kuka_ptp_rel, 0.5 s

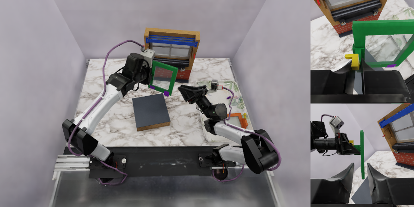R joints 23 70 20 76 -17 43, 295 -100 295, 68 60 42, 72 -45 -52, 30. L joints -34 87 90 -34 -1 -7, 366 63 297, 73 -45 -52, -48 -87 8, 12. Camera -167 47 949, 50 -1 -87, -2 -100 0

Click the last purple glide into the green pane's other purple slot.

R: PTP_REL {A1 -1.12, A2 -7.81, A3 -3.07, A4 -12.00, A5 8.18, A6 -1.87}
R: GRIP(30.4)
L: GRIP(0.0)
